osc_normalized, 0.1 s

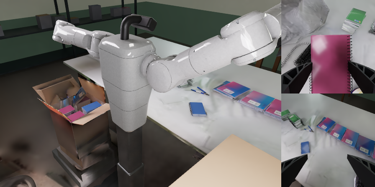R 459 -369 449, 50 31 -81, 52 -85 0, 89. L 375 536 121, 63 6 -77, 16 -99 5, 82. Camera -534 -645 779, 58 63 -52, 74 -68 0

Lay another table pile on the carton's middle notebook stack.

[0.000, 0.000, 0.000, 0.000, 0.000, 0.000, -1.00, -0.198, 0.078, 0.023, 0.042, 0.029, -0.036, 0.09]
